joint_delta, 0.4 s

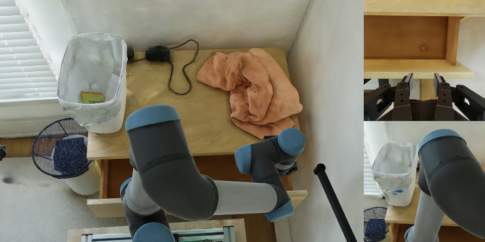R joints -256 -80 126 -136 -90 -75, 238 -399 65, 0 -1 -100, -1 -100 1, 35. Camera -198 -68 1357, 45 -2 -89, -5 -100 0

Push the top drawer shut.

R397554553418596391501
